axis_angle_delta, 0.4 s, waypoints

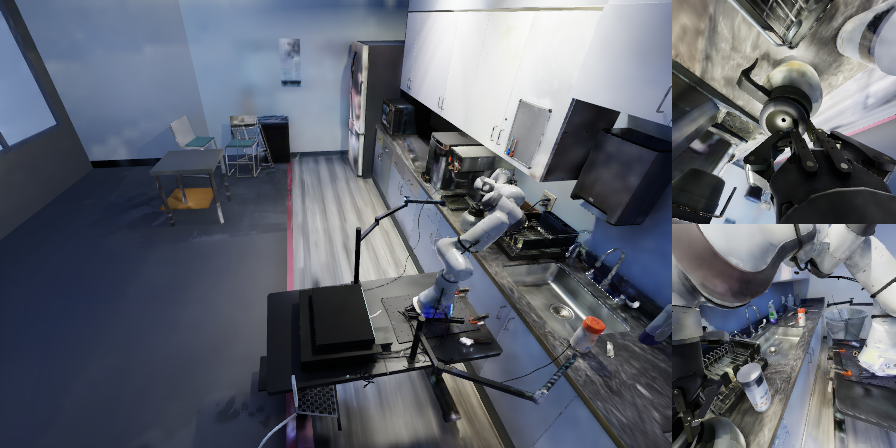R 497 551 196, -2 37 -93, -81 -55 -20, 21. Camera -796 -1037 1280, 16 81 -56, 98 -19 0

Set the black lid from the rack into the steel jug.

position: 0.3 -0.4 -0.7; rotation: -0.40 -0.89 0.23 2.2; gripper: 0.0
